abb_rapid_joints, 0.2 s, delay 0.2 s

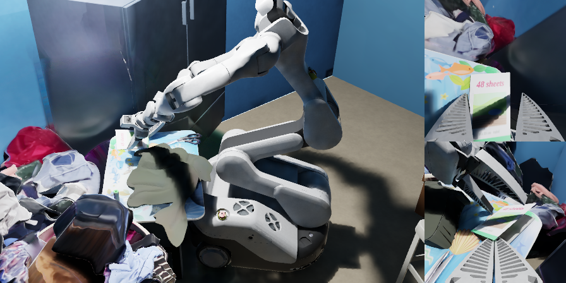R joints -39 -46 -37 -101 29 -25 24, 537 -28 22, 46 67 -58, 82 -57 0, 0. L joints -32 47 124 -104 -147 -14 14, 599 28 55, 54 -47 -70, 15 -77 62, 107. Base. Camera -26 1771 1263, 12 -82 -56, -99 -14 0
T_ROB_R: MoveAbsJ [-39.2,-45.6,-37.1,-100.8,29.3,-24.6,23.7], vmax, fine, tool0;
T_ROB_R: g_MoveTo 0.0;
T_ROB_L: MoveAbsJ [-32.5,46.9,124.4,-104.3,-147.2,-13.9,14.1], vmax, fine, tool0;
T_ROB_L: g_MoveTo 107.0;
Set_base [0.0,0.0,0.0];

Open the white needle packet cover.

T_ROB_R: MoveAbsJ [-39.2,-45.6,-37.1,-101.0,29.3,-24.3,23.7], vmax, fine, tool0;
T_ROB_L: MoveAbsJ [-40.5,52.5,128.4,-107.4,-140.9,-3.2,14.5], vmax, fine, tool0;
T_ROB_L: g_MoveTo 98.1;
Set_base [0.0,0.1,0.0];
